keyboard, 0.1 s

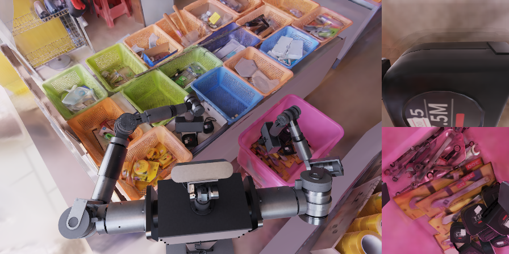R 401 1183 571, -3 100 2, -11 -2 99, 80. L -33 1135 615, -4 99 -12, 100 5 5, 79. Camera 1176, -2 86 51, 100 2 0

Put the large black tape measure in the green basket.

L> x41
